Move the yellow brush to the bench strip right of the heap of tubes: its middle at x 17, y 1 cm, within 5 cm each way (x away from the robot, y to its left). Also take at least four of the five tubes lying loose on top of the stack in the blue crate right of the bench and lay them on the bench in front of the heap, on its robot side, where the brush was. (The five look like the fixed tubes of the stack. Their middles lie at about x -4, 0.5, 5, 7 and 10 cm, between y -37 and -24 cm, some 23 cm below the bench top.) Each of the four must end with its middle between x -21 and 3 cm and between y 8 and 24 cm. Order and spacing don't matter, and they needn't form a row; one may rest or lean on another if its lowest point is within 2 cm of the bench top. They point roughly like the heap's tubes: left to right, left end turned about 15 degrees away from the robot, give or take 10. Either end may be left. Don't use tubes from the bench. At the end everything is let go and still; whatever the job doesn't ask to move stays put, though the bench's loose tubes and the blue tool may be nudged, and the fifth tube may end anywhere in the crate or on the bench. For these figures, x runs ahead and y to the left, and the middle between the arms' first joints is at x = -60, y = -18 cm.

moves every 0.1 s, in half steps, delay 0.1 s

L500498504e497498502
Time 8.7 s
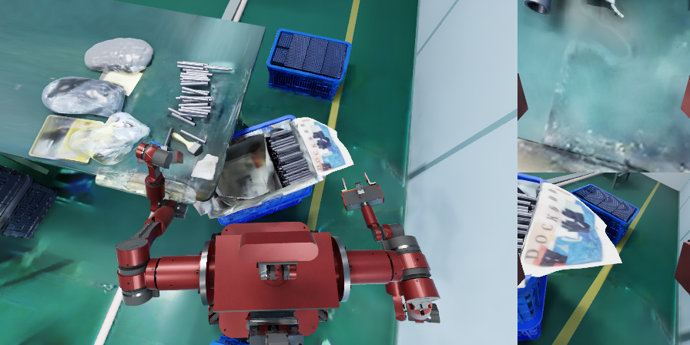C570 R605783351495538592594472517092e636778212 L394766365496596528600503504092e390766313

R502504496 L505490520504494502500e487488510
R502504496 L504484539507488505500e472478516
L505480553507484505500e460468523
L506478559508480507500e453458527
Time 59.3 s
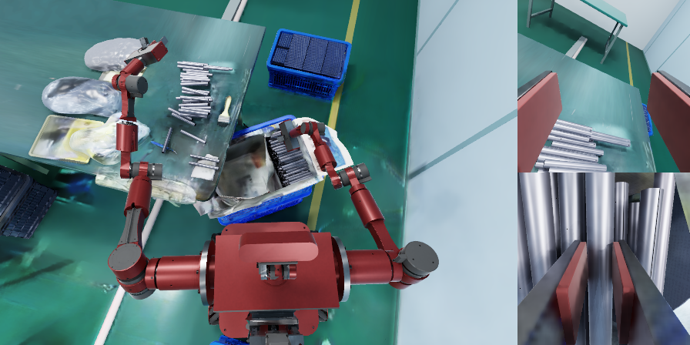C570 R525831425469591527469464588015e577743334 L393700473527526593589455487051e376722337

hold
hold
hold
hold
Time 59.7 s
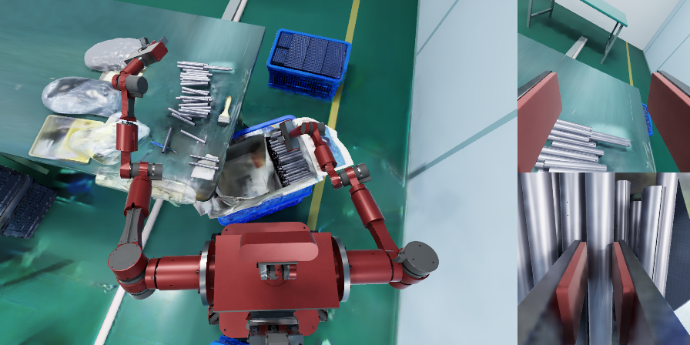C570 R525831425469591527469464588015e577744334 L393700473527526593589455487051e376722337

R502490496500500500504
R502478492
R502474492
R504476491
R504476491
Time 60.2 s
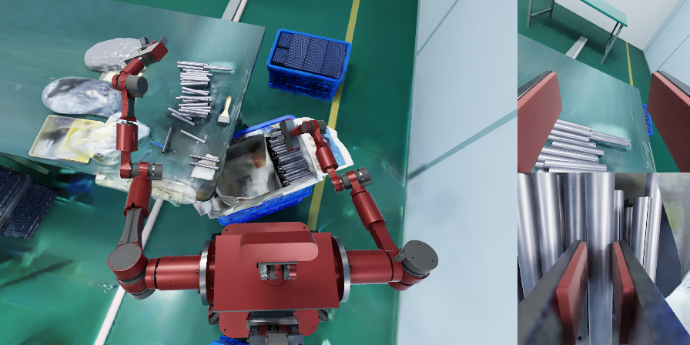C570 R525825423469591527469464588015e580749332 L393700473527526593589455487051e376722337

R503484494
R502494496
hold
hold
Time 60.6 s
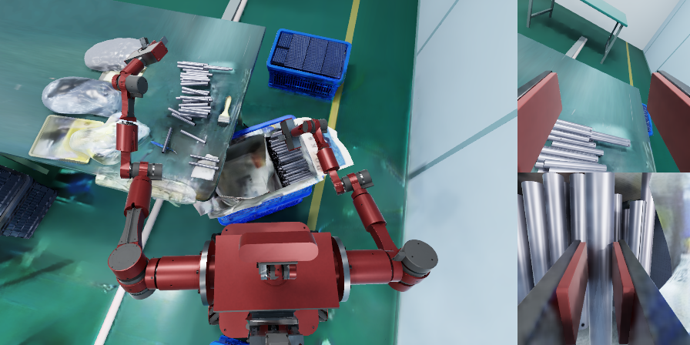C570 R526823422469591527469464588015e581751331 L393700473527526593589455487051e376722337

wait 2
R487482501e495498499
R448434502504504502500e478490501
R408374497507506508500e461482500
R386322490509508508500e444468502
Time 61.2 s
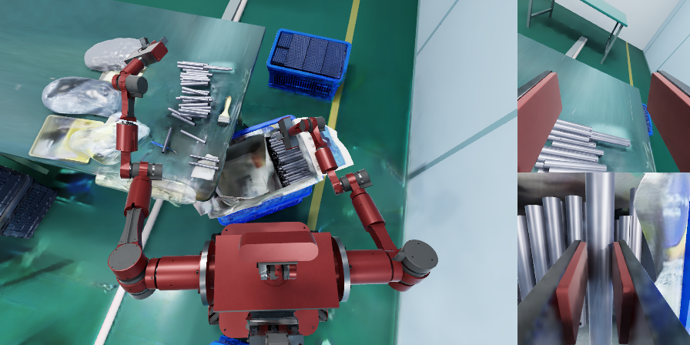C570 R519814422469591528472463588015e578750331 L393700473527526593589455487051e376722337

R382294476510514510500e434460501
R389282460512518514500e431458496
R408290449512520514500e433458492
R434318446510520513500e442460492
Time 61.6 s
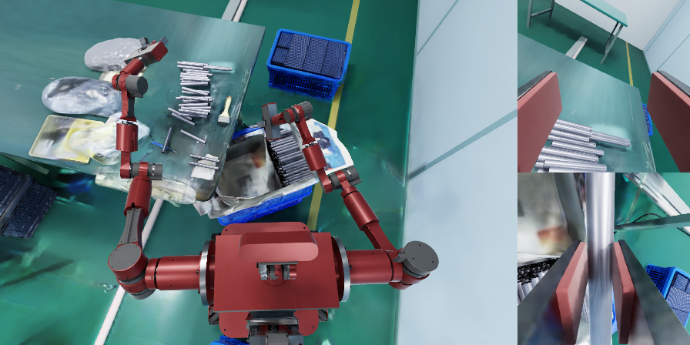C570 R493765414465584541490453588015e564741330 L393700473527526593589455487051e376722337

R455360450509518511500e454470492
R478420469505512509500e474484494
R490468487e489494497
R499494498
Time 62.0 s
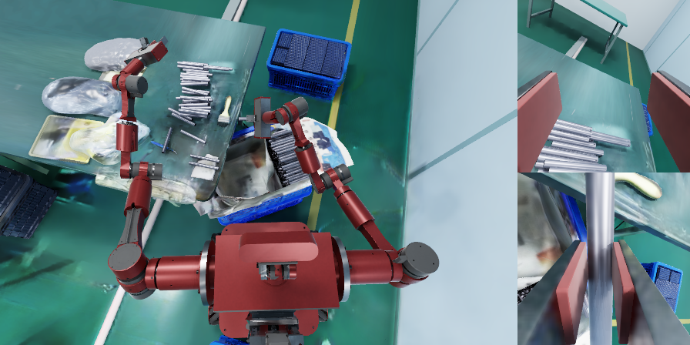C570 R487745407463580548500449586015e557736329 L393700473527526593589455487051e376722337

hold
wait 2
R483506491498502501500e487498494
R438526464492508502500e455496473
R385548428483516503500e415490445
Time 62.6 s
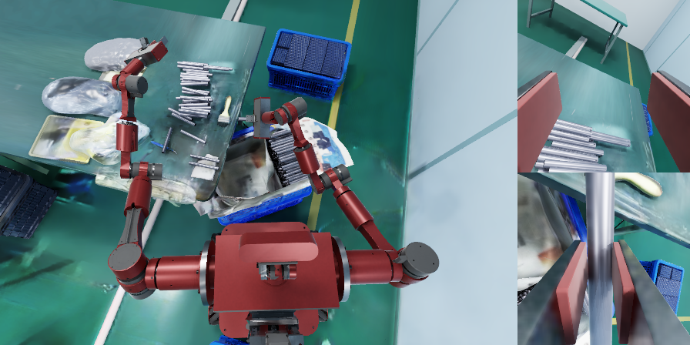C570 R485746405465581547503450587015e553736326 L393700473527526593589455487051e376722337

R345560391481518504500e391482420
R329568356484518500500e386480397
R334564332486516499500e391474387
R351550325490510499500e406470388
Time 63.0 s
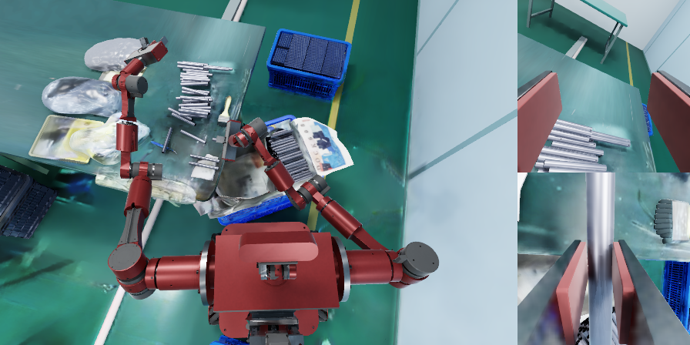C570 R452759380469586542518462591015e533732310 L393700473527526593589455487051e376722337

R386536351495506499500e432474405
R433518404e461482440
R475504461e484492477
R495502491
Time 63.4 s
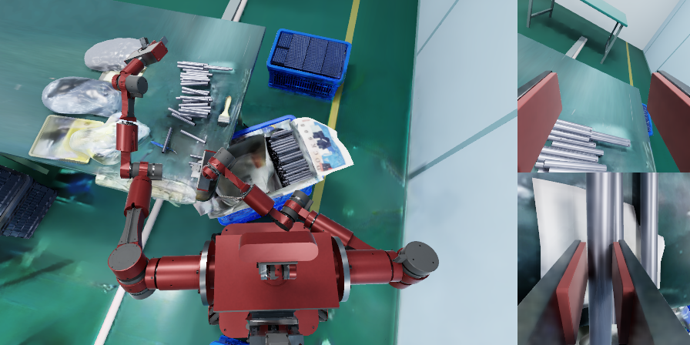C570 R432766355472587540521465591014e520728293 L393700473527526593589455487051e376722337

hold
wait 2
R498504501
R496508500
R496508500
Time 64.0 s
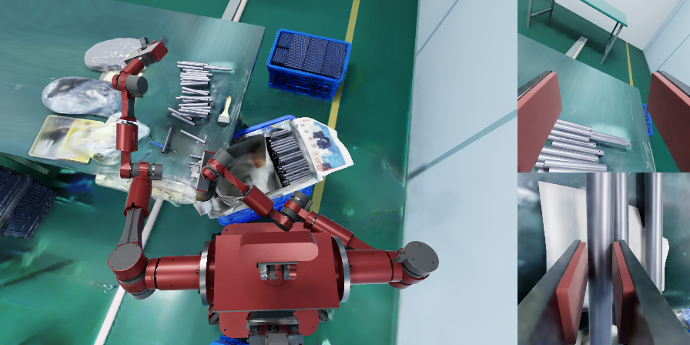C570 R432766354471587540522465591014e520728292 L393700473527526593589455487051e376722337

R497508499
R498506501
R498506501499500498500
R498504501e494490494
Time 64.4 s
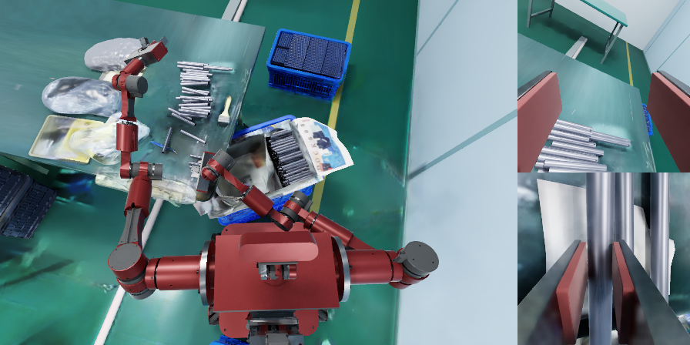C570 R432769355472587540521465591014e520728292 L393700473527526593589455487051e376722337

R498504501
R496506498
R497508499
R497506499
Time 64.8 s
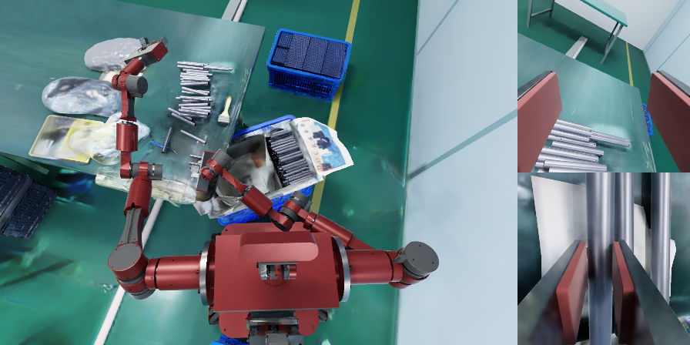C570 R431769355473587540521465591014e519727292 L393700473527526593589455487051e376722337

R497506499
R497506499
R498506501
R498506501
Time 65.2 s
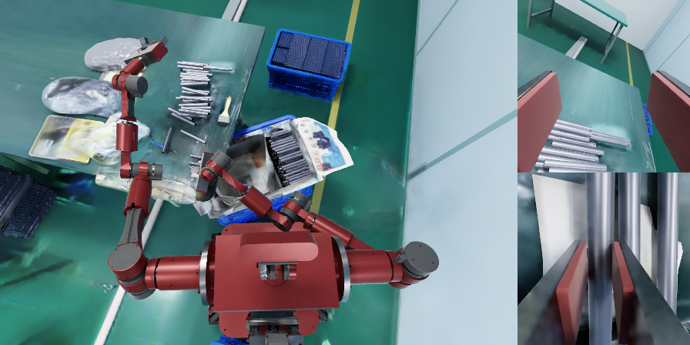C570 R431771355473587540521465591014e519727292 L393700473527526593589455487051e376722337

R497504499
hold
hold
hold
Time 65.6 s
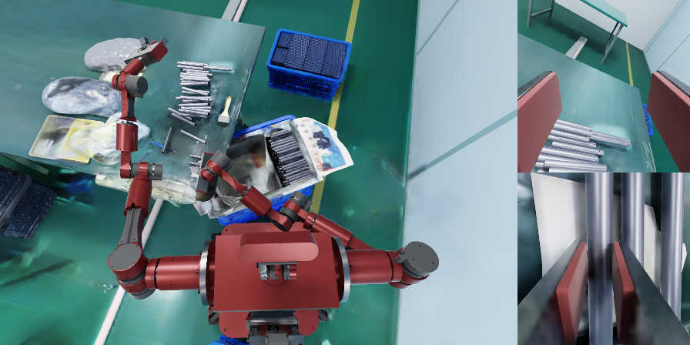C570 R430772355473587540521465591014e519727292 L393700473527526593589455487051e376722337

hold
R500500500499502498514
R500500500499502498509
hold
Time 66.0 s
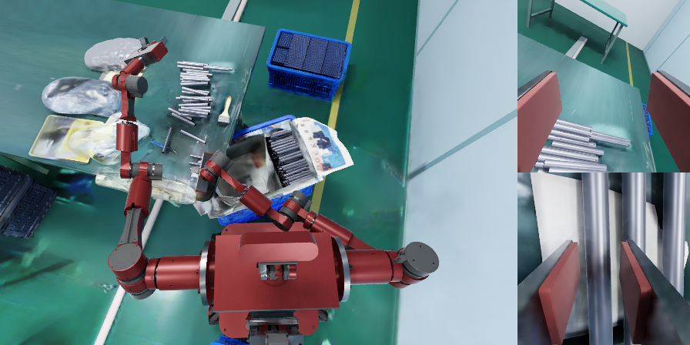C570 R431772355474588540522465591024e519726292 L393700473527526593589455487051e376722337

hold
hold
R506490499
R510478497
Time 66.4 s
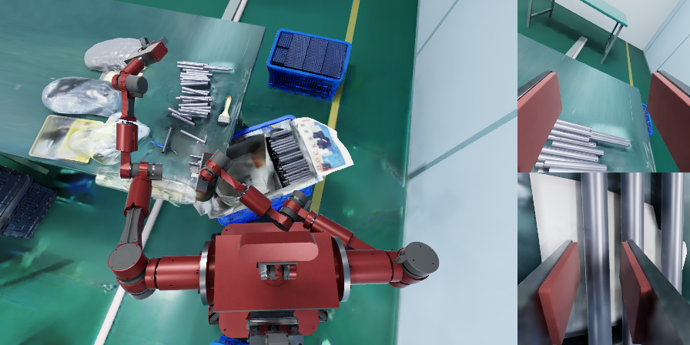C570 R431771355473588540522465591024e519726292 L393700473527526593589455487051e376722337

R510474497
R508488498e502506499 Le499500498
R506486499
R504488500
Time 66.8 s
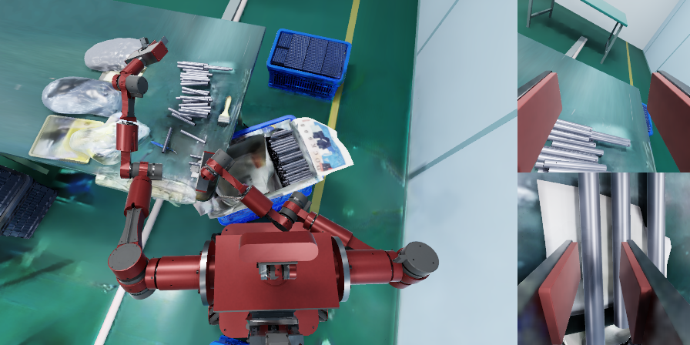C570 R432766354473588540522465591024e519727292 L393700473527526593589455487051e376722337

hold
hold
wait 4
R505500501498498501500e504508502
R519498512492492502500e513514515
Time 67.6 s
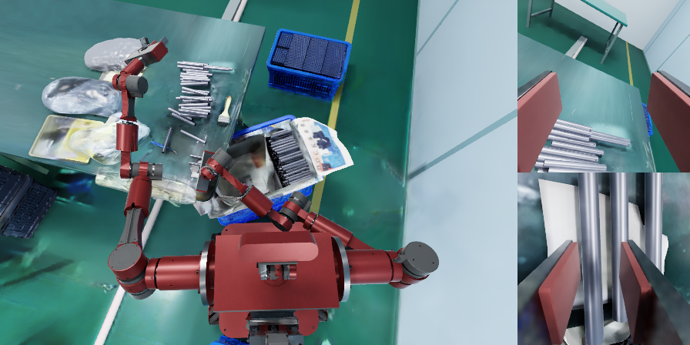C570 R432765354473588540522465591024e519727292 L393700473527526593589455487051e376722337

R537494525488484503500e522516531
R551490533486478504500e533522541
R559486535486476508500e539526547
R565482536487474510500e542528545
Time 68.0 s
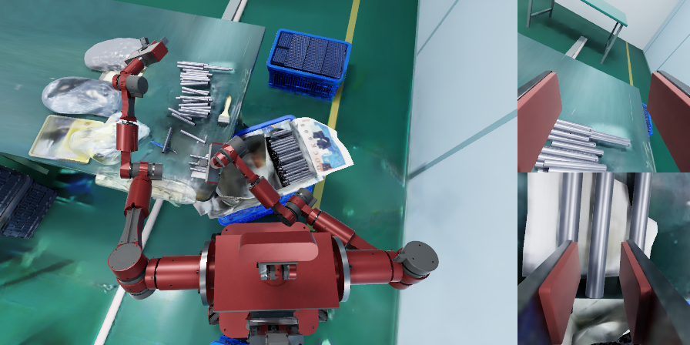C570 R441764359466590528509474596024e524731299 L393700473527526593589455487051e376722337

R563480533492476509500e539524540
R551482524496480509500e534520531
R532488516499488505500e523514519
R513496506e508504507
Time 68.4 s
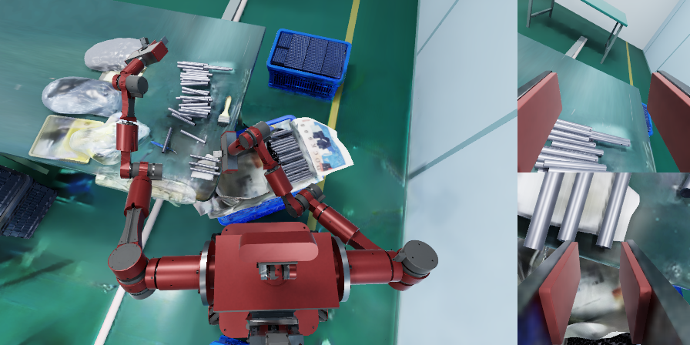C570 R452760365457589516493479598024e532735306 L393700473527526593589455487051e376722337

R504500502
hold
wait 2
R507508508e505504504
R527532523497494499500e521512516
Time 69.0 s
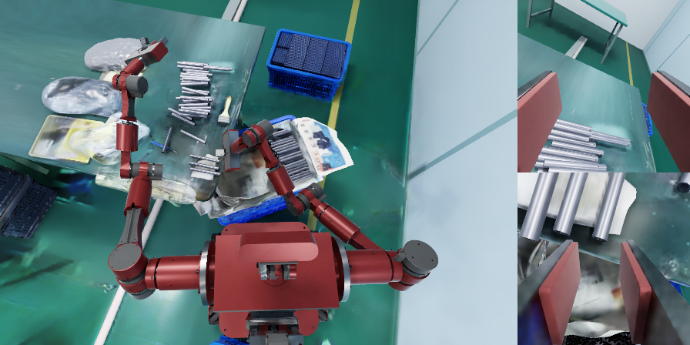C570 R454760366456589515493480598024e534736308 L393700473527526593589455487051e376722337

R554564542494488497500e539522531
R582594559493486495500e559530542
R611614568491486496500e578540547
R635628570487484498500e593544550
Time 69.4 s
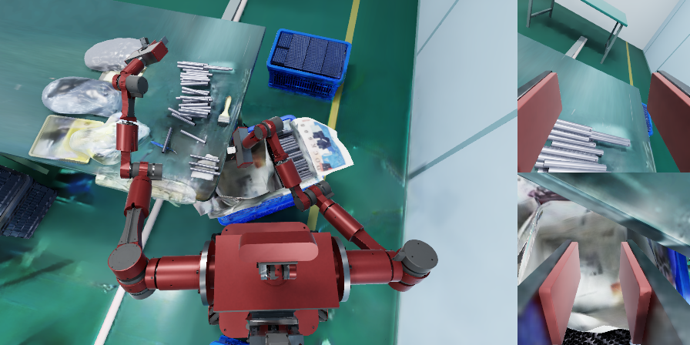C570 R467775375457590507482484597024e543741314 L393700473527526593589455487051e376722337

R656638567487484501500e607544549
R672640558486488504500e616546541
R678632545488490507500e620544532
R685622537491492508500e623540526
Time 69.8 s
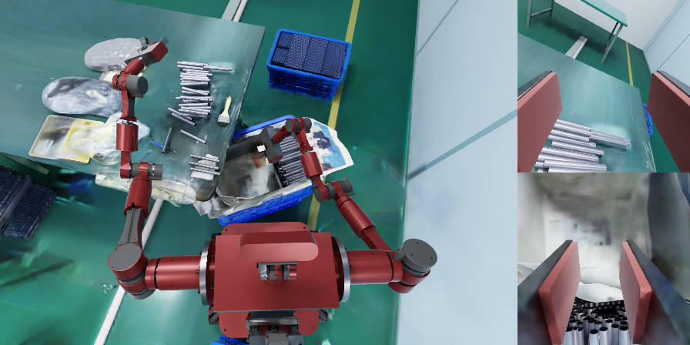C570 R505808389455589491468494595024e568752324 L393700473527526593589455487051e376722337

R678606524493494508500e617534515
R658588513496498509500e603526507
R633570506498500508500e588520500
R600550502499500505500e565512501
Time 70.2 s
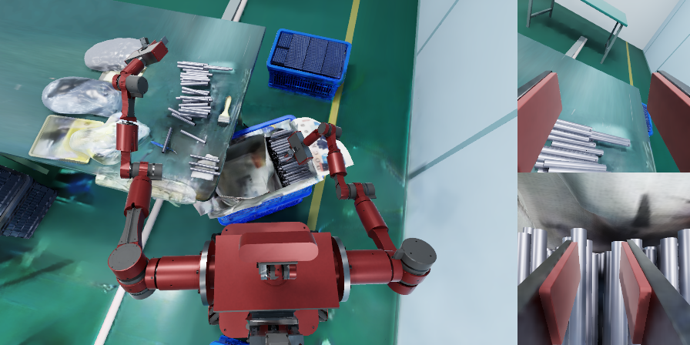C570 R536826392450586486465495594024e588758326 L393700473527526593589455487051e376722337

R563528501e539506500
R523510500e514502501
hold
hold
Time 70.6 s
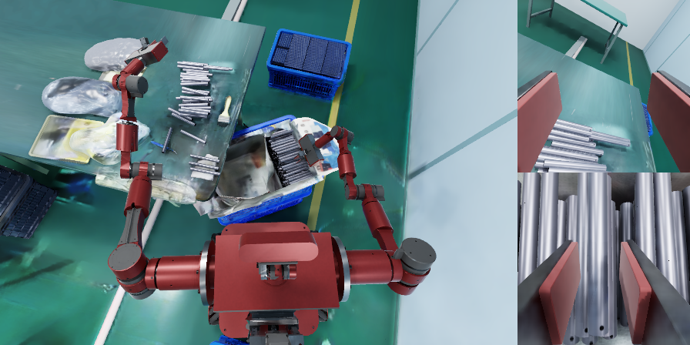C570 R547831393449585486466495594024e596760326 L393700473527526593589455487051e376722337

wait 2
R497504499
R497508499
R499508498
R497508499499500503500
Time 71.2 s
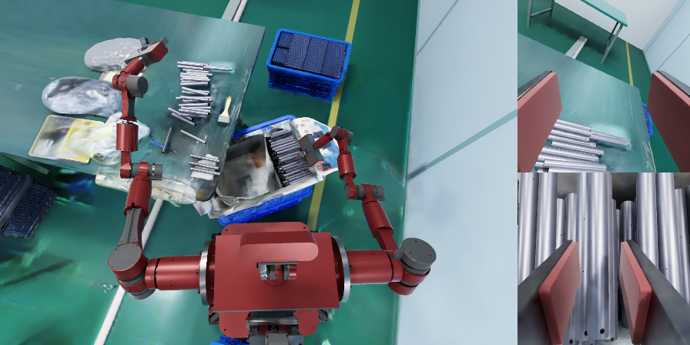C570 R547832393449585486466495594024e596760326 L393700473527526593589455487051e376722337

R497508499
R497506499
R497504499
R499504498
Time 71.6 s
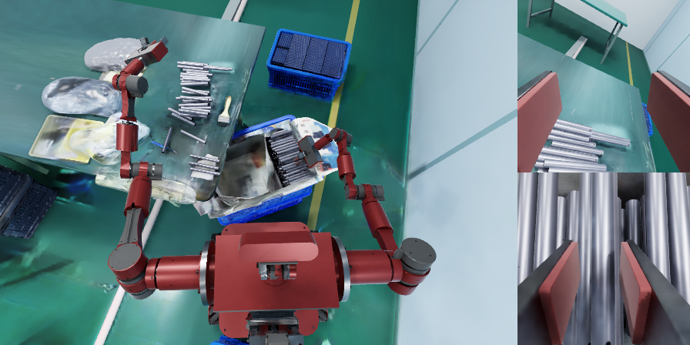C570 R546835392448584485466495594024e596760326 L393700473527526593589455487051e376722337

R499506498
R497506499
R497506499
R497506499500498500500
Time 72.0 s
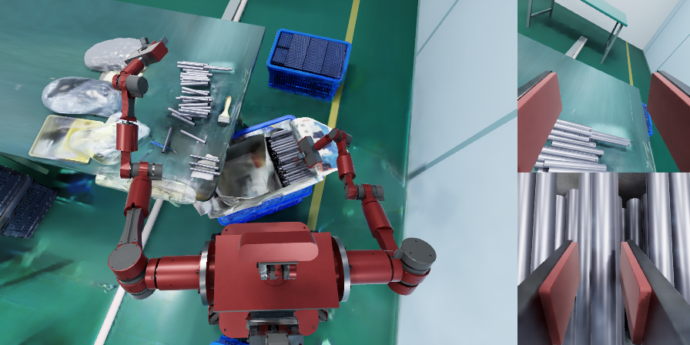C570 R546836391448584485466495594024e596760326 L393700473527526593589455487051e376722337

R497506499
R497506499
R497506499
hold
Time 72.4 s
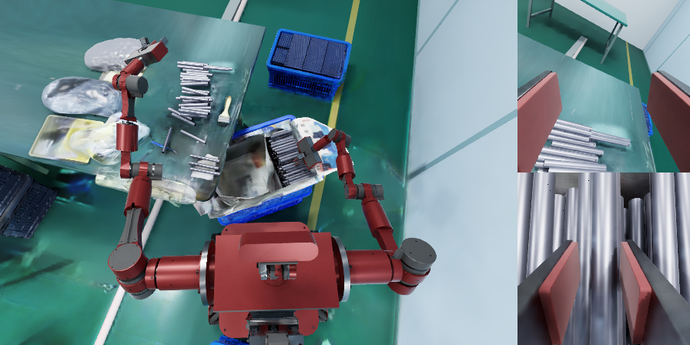C570 R545837391448584485465495594024e596759326 L393700473527526593589455487051e376722337

hold
hold
hold
R500500500502500499477
R500500500502500499477
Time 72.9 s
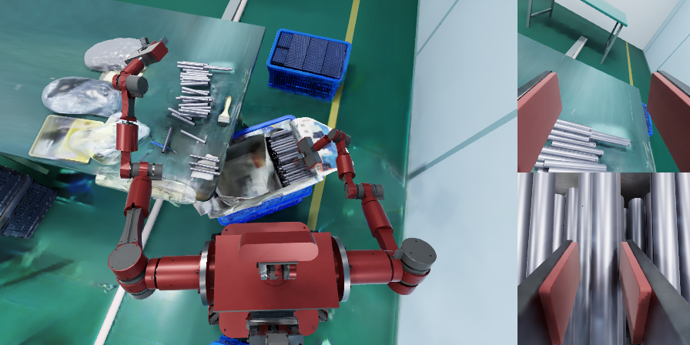C570 R545837392448584485465495594019e596759327 L393700473527526593589455487051e376722337

R500500500500500500487
R500500500500500500487
R501500502500500500487
R502488499
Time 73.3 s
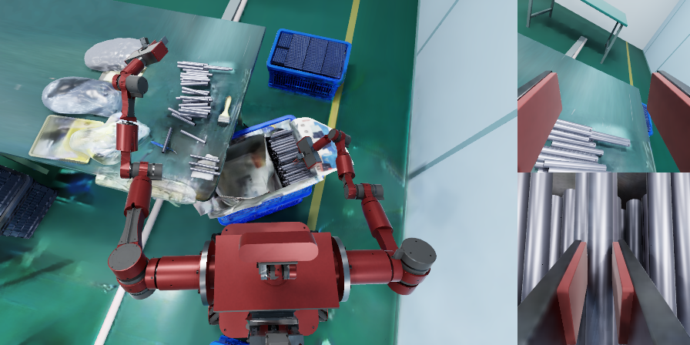C570 R545837392448584485465494593014e596759326 L393700473527526593589455487051e376722337

R501476497
R500472500
R500474500
R502474499
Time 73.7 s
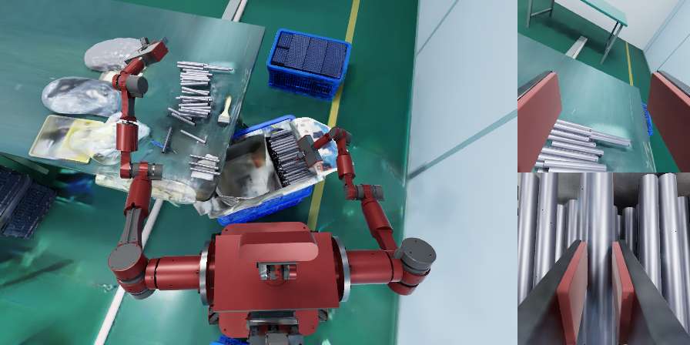C570 R545831392448584486465494593014e596760325 L393700473527526593589455487051e376722337

R501480497
R499492498
hold
hold
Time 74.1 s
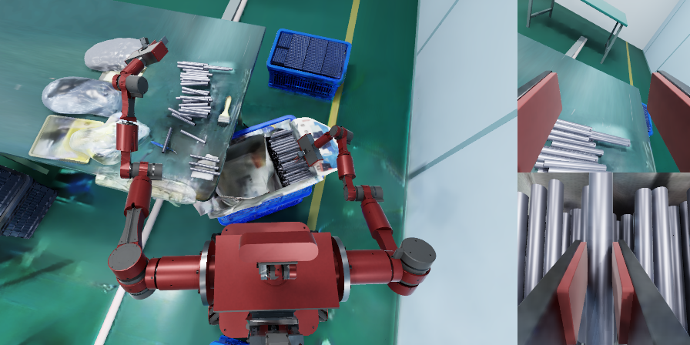C570 R545829391448584486465494593014e595761325 L393700473527526593589455487051e376722337

hold
R491486508e494494506
R465444523503504501490e479484512
R435390540506508503490e461474516
R410344547510510506490e445458525
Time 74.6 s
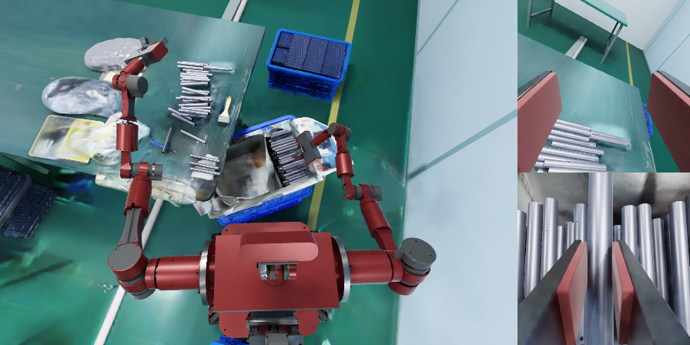C570 R540821394447584487467494594014e592759326 L393700473527526593589455487051e376722337

R396310544512512505490e433448527
R394288533511516507490e424438525
R397280518512518509490e421434520
R409288499510518510490e426434515
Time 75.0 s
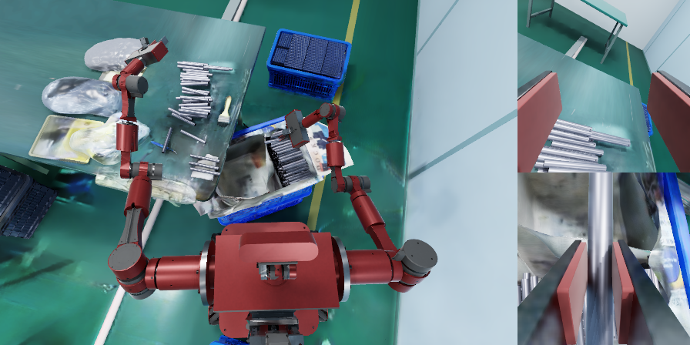C570 R516773403442581502481484597014e576746331 L393700473527526593589455487051e376722337

R424306484508516509490e432438509
R442338476507514508490e443446505
R458380476505512509490e458462499
R478430485503508505490e476478498
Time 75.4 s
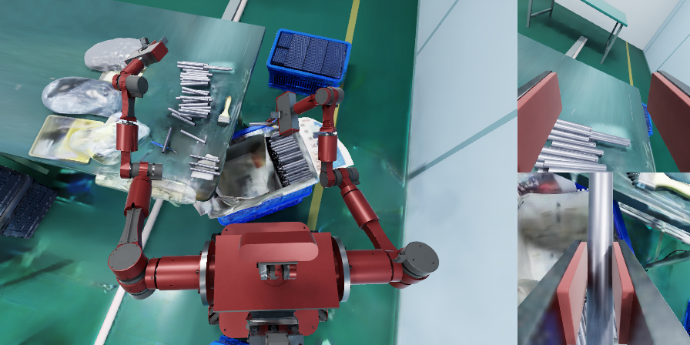C570 R504740399438577512493479598014e565735333 L393700473527526593589455487051e376722337

R493474495e491490501
R499494498
hold
hold
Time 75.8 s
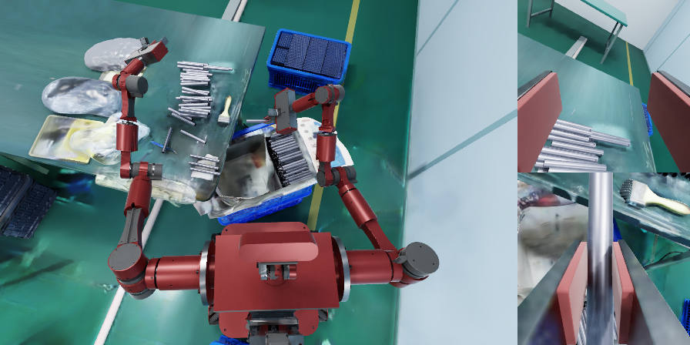C570 R502734397437576514495478598014e562733333 L393700473527526593589455487051e376722337

hold
R480510498497502499490e490502494
R428538484490508499490e460506475
R365570458484514496490e425510451
R315594427479518491490e400508426
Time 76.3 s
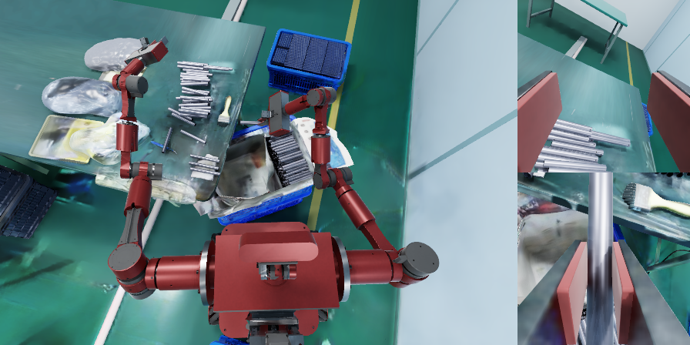C570 R487742394439578513502486599014e553733326 L393700473527526593589455487051e376722337

R289602395481520490490e387504408
R282596362487518489490e387500392
R295582344492514493490e397492386
R330562349497510495490e417488396
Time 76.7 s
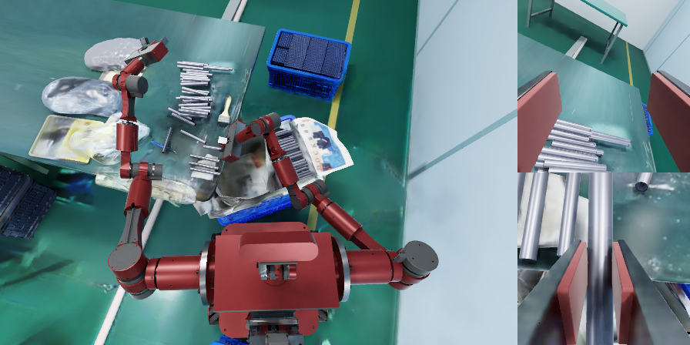C570 R447761372446583512516496599014e534734310 L393700473527526593589455487051e376722337

R368536366499506498490e438486413
R424518419e466492448
R472506468e488496479
R497502495
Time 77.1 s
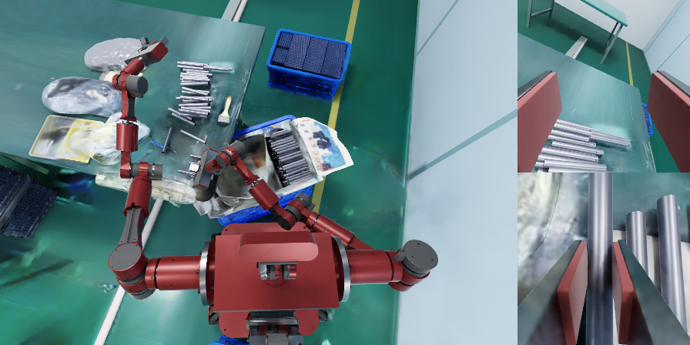C570 R424768349448584514520496598014e522732294 L393700473527526593589455487051e376722337

hold
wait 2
R498504501
R496508500
R497508499
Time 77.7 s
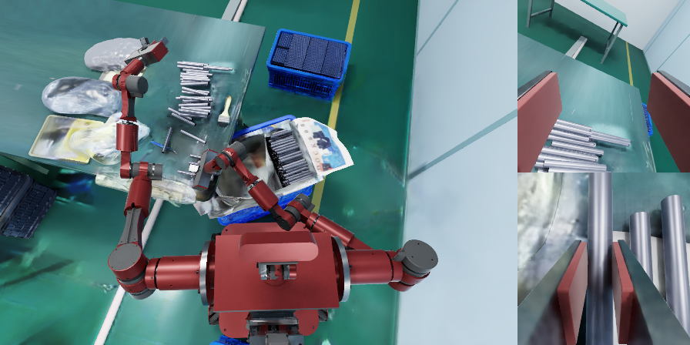C570 R423769349448584514520496598014e522732294 L393700473527526593589455487051e376722337

R497508499
R497506499
R498506501
R498506501
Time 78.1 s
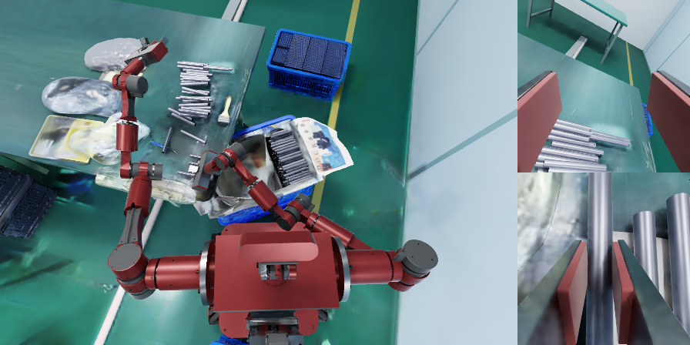C570 R423770349448584514520496598014e522732294 L393700473527526593589455487051e376722337

R497504499
R498506501
R498506501
R497506499
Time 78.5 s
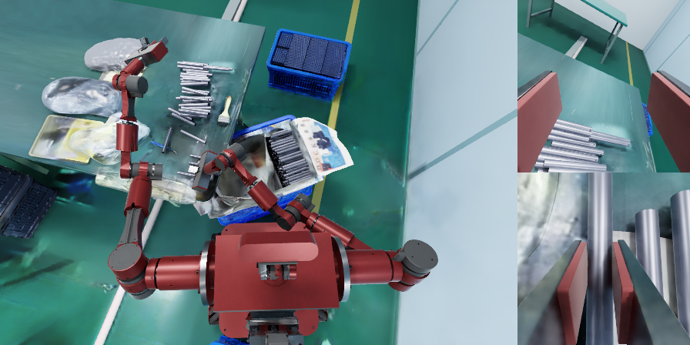C570 R422772349448584514520496598014e522732294 L393700473527526593589455487051e376722337

R497506499
R498506501
R498506501
R498506501
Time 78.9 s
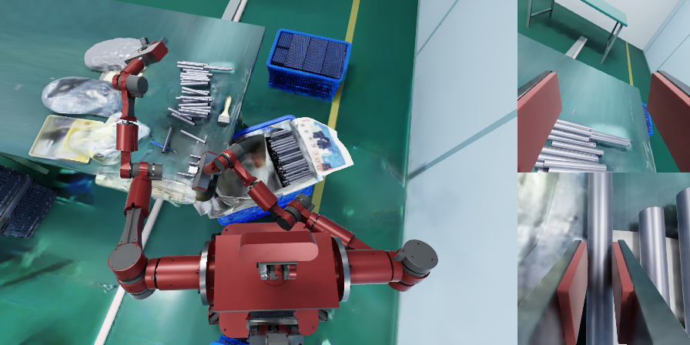C570 R422773349448584514520496598014e522732294 L393700473527526593589455487051e376722337

hold
hold
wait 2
R500500500500500500514
R500500500500500500510
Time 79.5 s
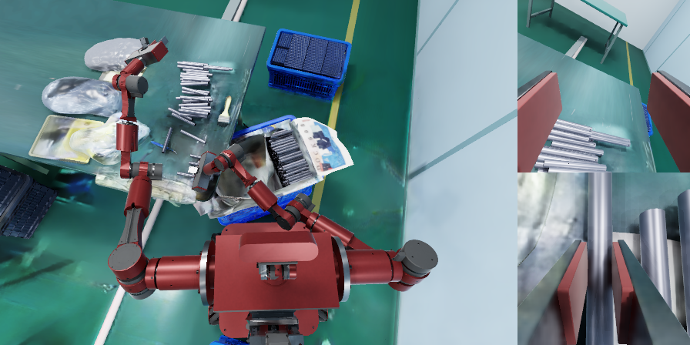C570 R421773349447584514520496598018e522732294 L393700473527526593589455487051e376722337

hold
hold
hold
hold
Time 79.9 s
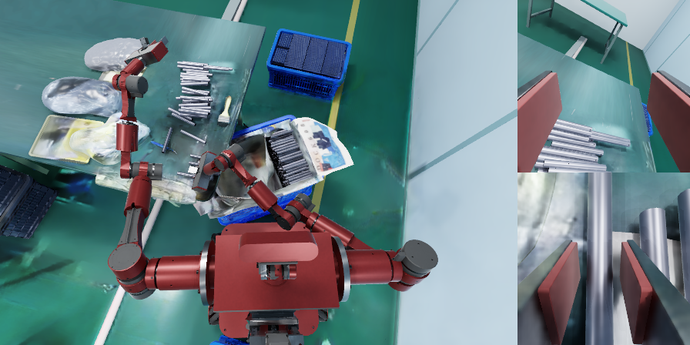C570 R422773349447584514520496598024e522732294 L393700473527526593589455487051e376722337

hold
R505488497
R510478497
R510476497
R510476497
R505486497
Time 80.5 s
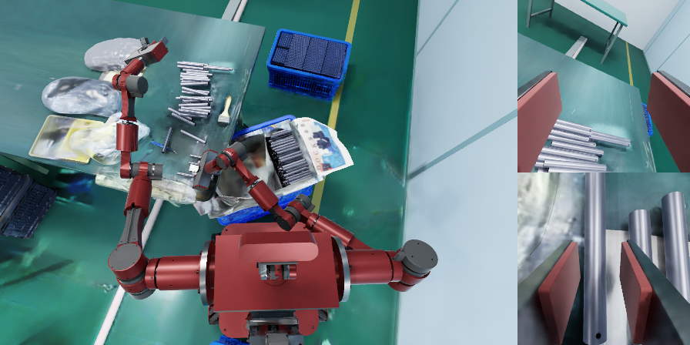C570 R424769349447584514521496598024e522732294 L393700473527526593589455487051e376722337

R502496499
hold
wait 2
R515490510e502504503
R552460535e513508518
